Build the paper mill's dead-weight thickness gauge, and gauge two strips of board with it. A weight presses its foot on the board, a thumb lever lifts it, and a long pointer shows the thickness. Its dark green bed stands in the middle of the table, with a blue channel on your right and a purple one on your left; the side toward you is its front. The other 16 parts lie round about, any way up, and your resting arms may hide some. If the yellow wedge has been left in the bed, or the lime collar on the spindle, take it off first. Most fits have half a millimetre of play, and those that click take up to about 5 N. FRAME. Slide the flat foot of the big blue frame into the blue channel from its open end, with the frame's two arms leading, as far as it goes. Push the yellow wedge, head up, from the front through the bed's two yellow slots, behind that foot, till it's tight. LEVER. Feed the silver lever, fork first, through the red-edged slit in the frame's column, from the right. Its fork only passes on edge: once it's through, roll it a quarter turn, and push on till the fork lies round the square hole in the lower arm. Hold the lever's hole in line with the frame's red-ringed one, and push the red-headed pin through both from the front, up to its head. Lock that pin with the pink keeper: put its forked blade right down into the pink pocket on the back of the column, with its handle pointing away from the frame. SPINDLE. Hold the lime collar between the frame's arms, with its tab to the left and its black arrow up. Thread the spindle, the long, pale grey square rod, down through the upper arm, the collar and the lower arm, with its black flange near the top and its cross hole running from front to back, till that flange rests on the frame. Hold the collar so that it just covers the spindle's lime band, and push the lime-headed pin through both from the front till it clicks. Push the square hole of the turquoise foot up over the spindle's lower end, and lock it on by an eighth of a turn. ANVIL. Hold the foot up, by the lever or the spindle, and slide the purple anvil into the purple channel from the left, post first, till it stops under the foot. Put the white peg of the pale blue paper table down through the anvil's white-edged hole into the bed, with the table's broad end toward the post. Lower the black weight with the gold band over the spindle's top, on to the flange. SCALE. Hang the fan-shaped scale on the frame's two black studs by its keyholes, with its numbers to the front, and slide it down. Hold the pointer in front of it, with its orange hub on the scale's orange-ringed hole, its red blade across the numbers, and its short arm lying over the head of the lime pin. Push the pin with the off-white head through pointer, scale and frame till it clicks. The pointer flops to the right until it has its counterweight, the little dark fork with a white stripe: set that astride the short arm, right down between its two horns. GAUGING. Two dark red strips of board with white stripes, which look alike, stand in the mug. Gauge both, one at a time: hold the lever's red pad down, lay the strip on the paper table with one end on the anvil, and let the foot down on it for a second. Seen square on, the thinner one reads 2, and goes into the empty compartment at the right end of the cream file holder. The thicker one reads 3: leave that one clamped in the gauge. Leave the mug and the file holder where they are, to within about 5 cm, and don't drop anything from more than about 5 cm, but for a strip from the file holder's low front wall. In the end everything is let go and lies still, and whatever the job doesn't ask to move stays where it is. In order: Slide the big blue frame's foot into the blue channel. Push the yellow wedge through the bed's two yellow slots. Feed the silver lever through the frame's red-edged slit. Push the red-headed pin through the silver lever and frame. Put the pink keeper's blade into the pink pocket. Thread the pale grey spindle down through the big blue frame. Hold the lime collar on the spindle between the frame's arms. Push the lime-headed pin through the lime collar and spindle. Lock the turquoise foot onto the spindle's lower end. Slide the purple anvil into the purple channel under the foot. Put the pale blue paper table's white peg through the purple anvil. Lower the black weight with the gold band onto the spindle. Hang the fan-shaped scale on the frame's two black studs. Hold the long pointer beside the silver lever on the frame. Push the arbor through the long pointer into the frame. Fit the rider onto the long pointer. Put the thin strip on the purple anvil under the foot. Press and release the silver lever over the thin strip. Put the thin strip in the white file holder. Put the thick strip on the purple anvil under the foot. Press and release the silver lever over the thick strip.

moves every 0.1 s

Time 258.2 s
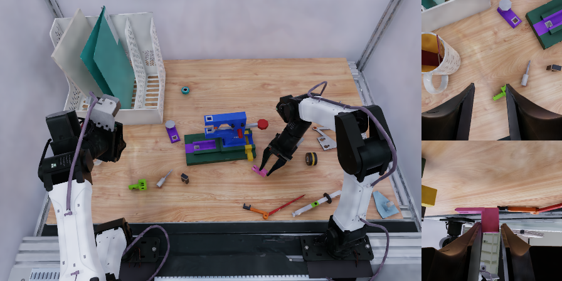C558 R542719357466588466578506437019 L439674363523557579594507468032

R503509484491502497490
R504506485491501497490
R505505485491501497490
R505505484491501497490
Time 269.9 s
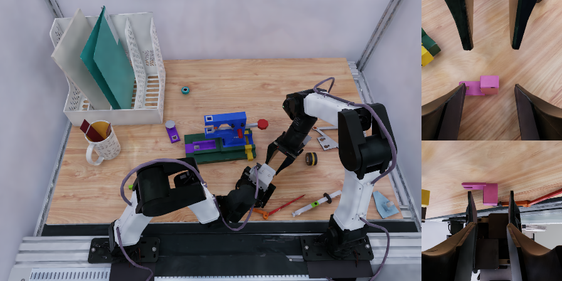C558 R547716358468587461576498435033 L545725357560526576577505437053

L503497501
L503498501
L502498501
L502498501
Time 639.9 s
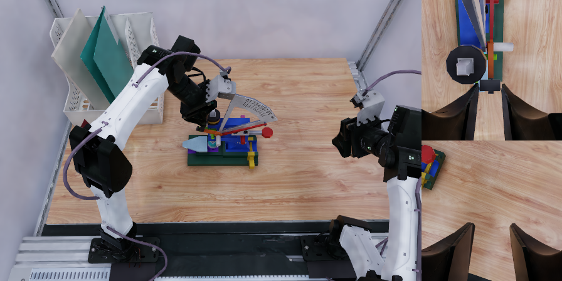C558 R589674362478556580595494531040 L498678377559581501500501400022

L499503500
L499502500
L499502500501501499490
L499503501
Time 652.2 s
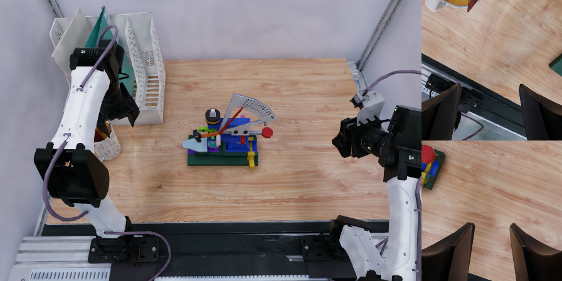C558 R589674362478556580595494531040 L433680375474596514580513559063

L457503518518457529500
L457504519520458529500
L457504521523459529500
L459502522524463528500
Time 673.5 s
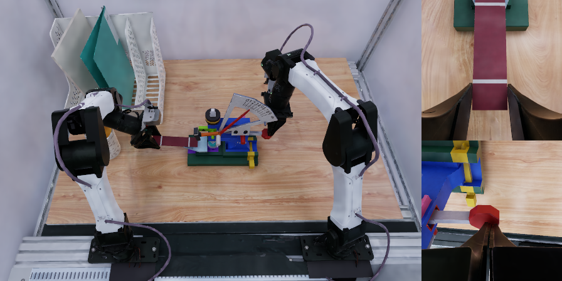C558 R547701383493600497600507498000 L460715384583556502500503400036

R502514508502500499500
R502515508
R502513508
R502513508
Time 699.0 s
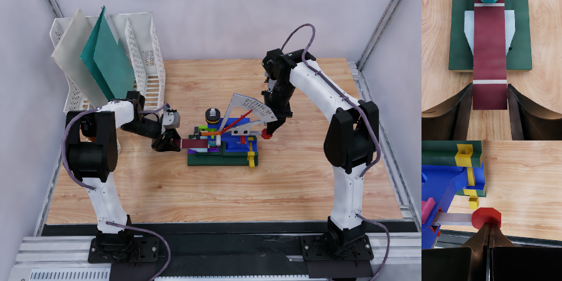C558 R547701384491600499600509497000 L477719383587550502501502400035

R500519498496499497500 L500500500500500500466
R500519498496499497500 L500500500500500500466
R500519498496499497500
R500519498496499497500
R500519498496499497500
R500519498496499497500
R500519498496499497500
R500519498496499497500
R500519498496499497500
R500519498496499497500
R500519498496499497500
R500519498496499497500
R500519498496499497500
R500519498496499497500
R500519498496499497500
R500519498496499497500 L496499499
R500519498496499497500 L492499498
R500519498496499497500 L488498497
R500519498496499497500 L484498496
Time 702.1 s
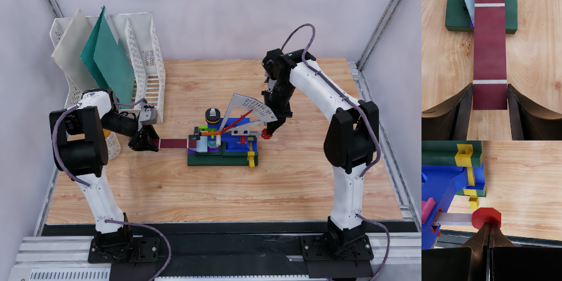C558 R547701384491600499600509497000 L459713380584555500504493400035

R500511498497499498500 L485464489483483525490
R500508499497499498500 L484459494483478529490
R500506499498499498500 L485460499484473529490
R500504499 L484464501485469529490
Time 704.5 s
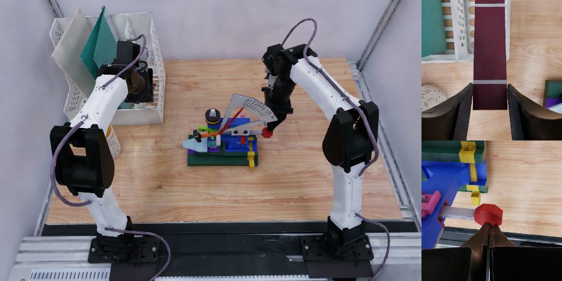C558 R546698385491600499600509498000 L446695415500581559600500500035

L492520536507495502490
L491521535507495502490
L490519531506495502490
L489516528506495502490
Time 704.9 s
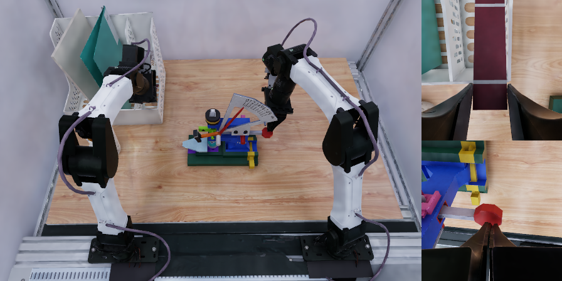C558 R546698385491600499600509498000 L446703421500581559600500501035

L488511525506495502490
L489508523506495502490
L489507522506496502490
L490507522505496502490
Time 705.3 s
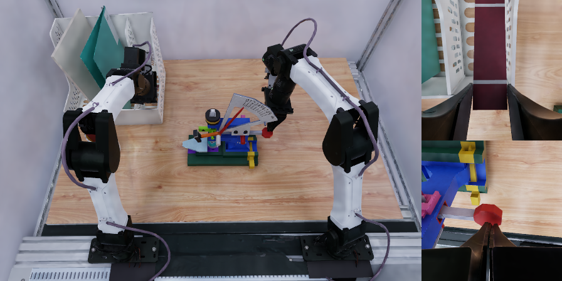C558 R546698385491600499600509498000 L446707423500581559600500501035

L490507521505496502490
L489506520505496503490
L490500519506496502490
L490495518507496502490
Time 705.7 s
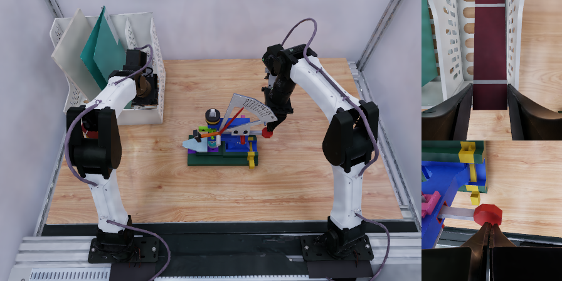C558 R546698385491600499600509498000 L446711425499582557600500501035

L490492517507496502490
L490493516507496502490
L490493515506496502490
L490493515506496502490
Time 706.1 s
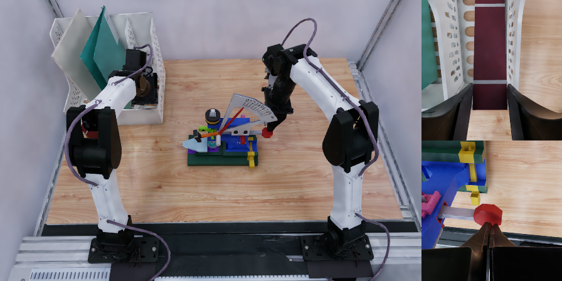C558 R546698385491600499600509498000 L445710426499581559600500502035

L491494513505496502490
L493495511504497502490
L496494508503498502490
L499494506
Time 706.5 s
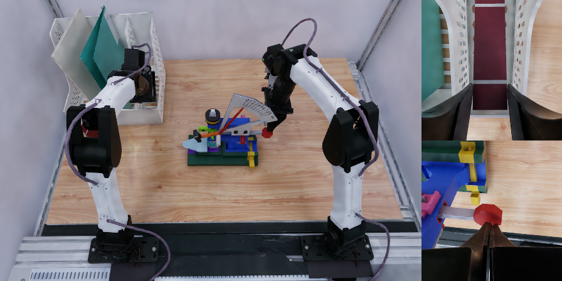C558 R546698385491600499600509498000 L443710428496579561600502504035

L500495503
L501497501
L501500498
L502501498
L502501498
L502501498
L502501498
L501501498
L501501498
L501501498
L501501498
L501504499
L500506500500500500490
L500507500
L500507500500500500514
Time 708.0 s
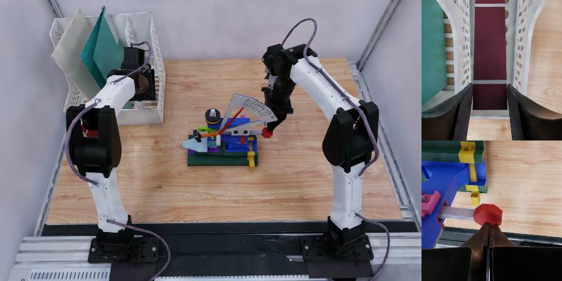C558 R546698385491600499600509498000 L443709429495578562600502505035

L500507500500500500511
L500507500500500500511
L500507500
L500506500
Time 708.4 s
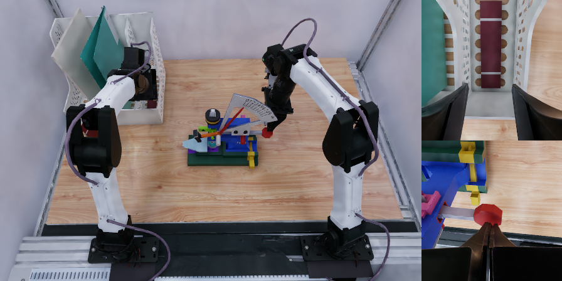C558 R546698385491600499600509498000 L443709429495578562600502505046

L500507500
L500507498
L500506498
L500503498
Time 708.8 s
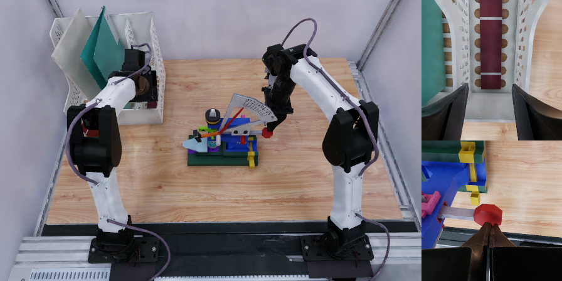C558 R546698385491600499600509498000 L443711429495578562600502505046

hold
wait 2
L502495493
L504490485
L503481473499500500500
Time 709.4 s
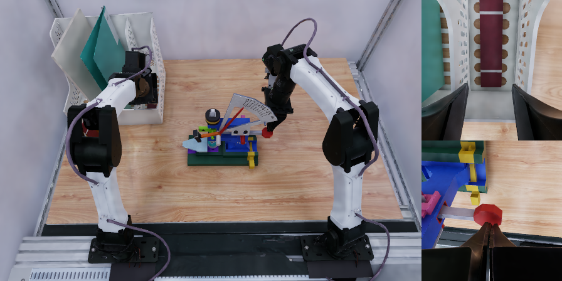C558 R546698385491600499600509498000 L443713427495580560600502506046

L501467465
L501453462502499500500
L501451459502498500500
L505460463499493501500
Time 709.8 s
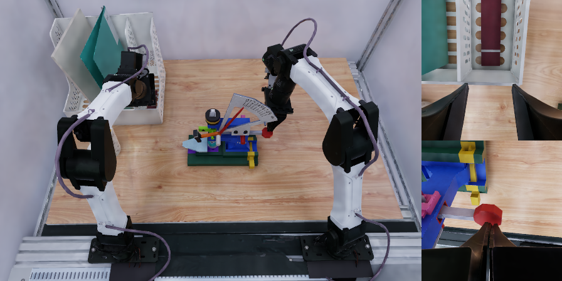C558 R546698385491600499600509498000 L443703419495578562600502507046

L509471466495489502500
L514475469492481503500
L515471472492475504500
L511464478495470505500
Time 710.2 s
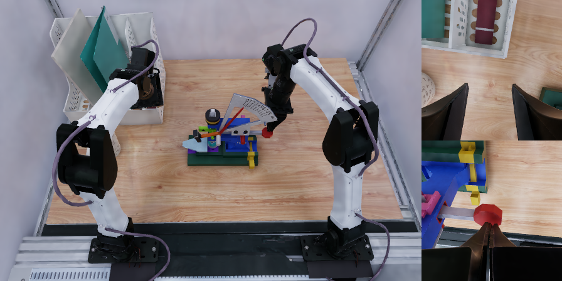C558 R546698385491600499600509498000 L450696412486581557598503519046

L505467479496467506500
L496479477495466508523
L491485475494467509523
L487486475496468510517
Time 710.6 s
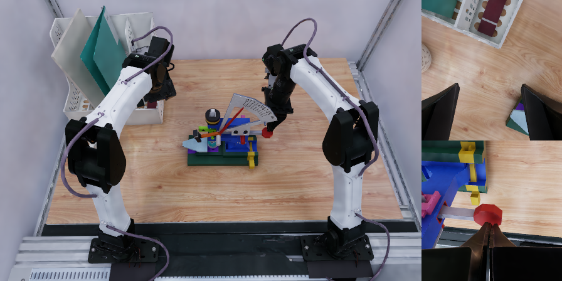C558 R546698385491600499600509498000 L453689409468581549589507545068

L485484476499469511500
L481484476501470513500
L479484476502470514500
L474484477504470516500
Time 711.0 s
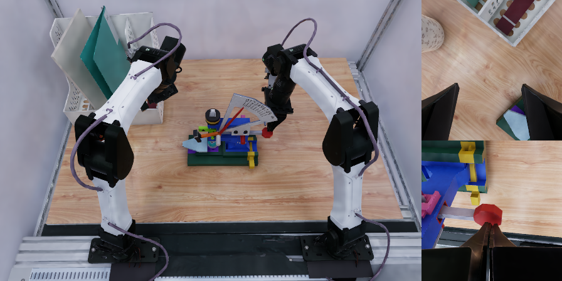C558 R546698385491600499600509498000 L451687405451578539573513567069

L471485478506470517500
L464486477509470519500
L460486478512470521500
L454488480515472523500
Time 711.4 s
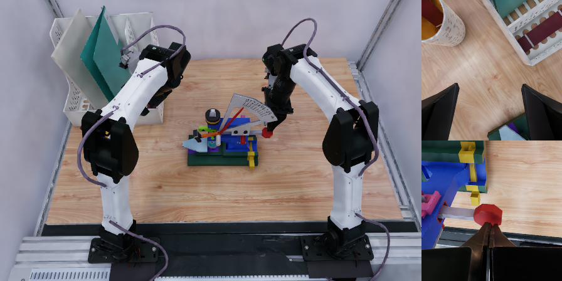C558 R546698385491600499600509498000 L444685401433568529550512586069

L449492480516473525500
L443500480516477526500
L440500482518480527500
L434502483518484526500
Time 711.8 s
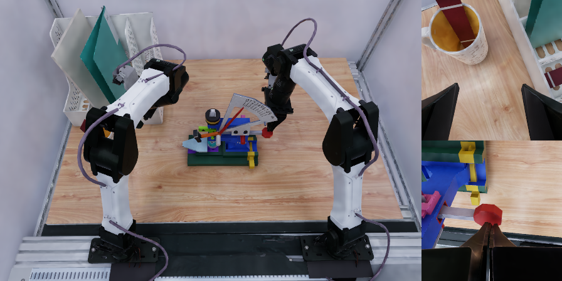C558 R546698385491600499600509498000 L431691395415550519528512595069

L431498487521487525500
L438493490518492520500
L448489494516495516500
L461487498511498512500
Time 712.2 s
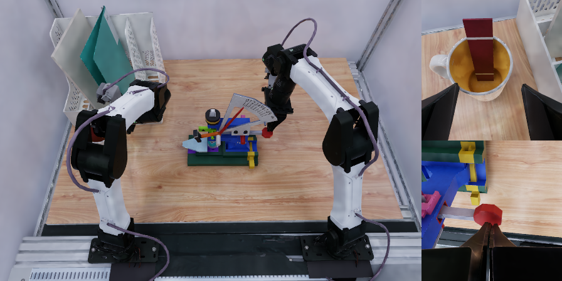C558 R546698385491600499600509498000 L413697390407534514516503599069

L469487498507500511500
L476486498503501509500
L479486496500501508500
L482484497499500507500
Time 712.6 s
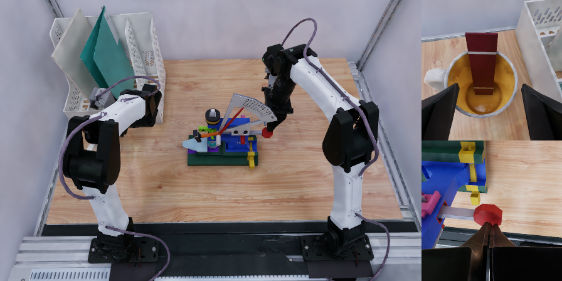C558 R546698385491600499600509498000 L408698390406531515516498599069

L483485496498500507500
L483485496498500507500
L483485494498500507500
L484484493498499506500
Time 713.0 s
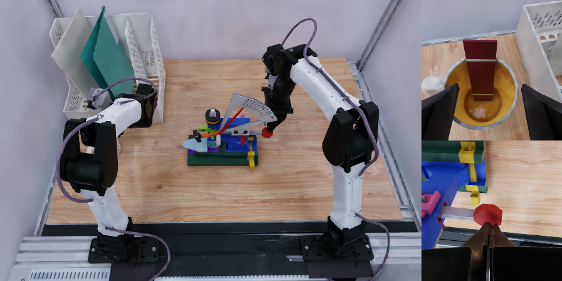C558 R546698385491600499600509498000 L405699390406530516516498599069

L485484492497499506500
L488484492497499506500
L490485490497499506500
L491484491497499506500
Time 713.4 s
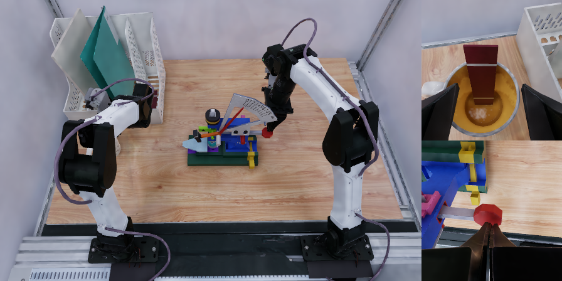C558 R546698385491600499600509498000 L404699390406529516516499599069

L491484490497498505500
L491484490497498505500
L491484490497498505500
L492484492498499505500
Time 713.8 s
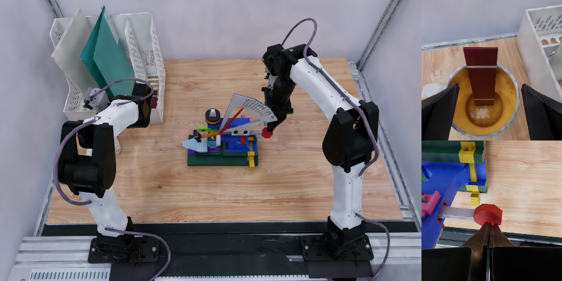C558 R546698385491600499600509498000 L403698390405528516516499599069

L493486493498499505500
L496492495498500504500
L499499497497500502500
L501504499
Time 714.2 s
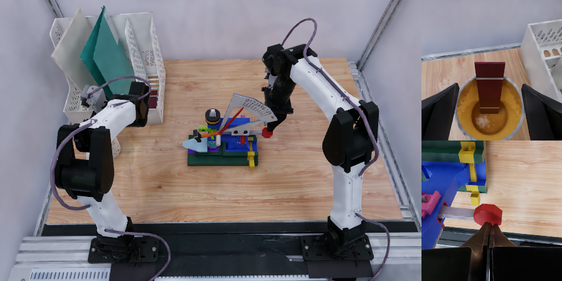C558 R546698385491600499600509498000 L401693388404524514515500599069

L502505500
L502505502
L502505503
L502504503
L502504503
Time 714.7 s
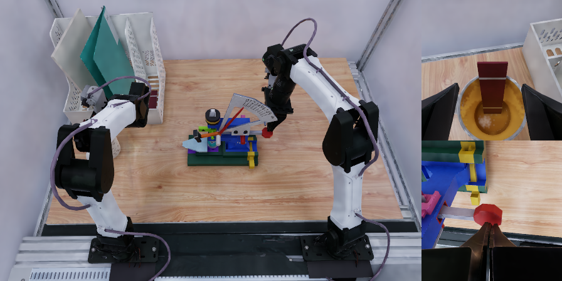C558 R546698385491600499600509498000 L401694388404524514515502599069

L502504503
L502503503
L502502502
L502500502
